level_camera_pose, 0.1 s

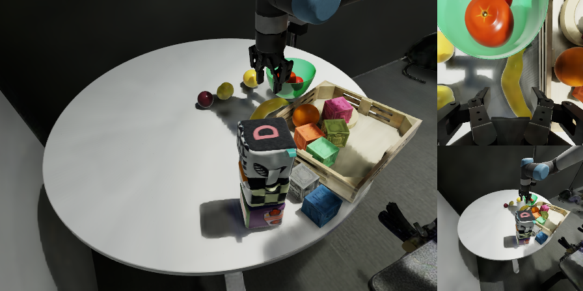R 104 443 659, 0 100 0, 61 0 -79, 56. Camera 547, -6 72 70, 100 8 0
R526611415500600500561500421056

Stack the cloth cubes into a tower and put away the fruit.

R525611414501600500561500421056
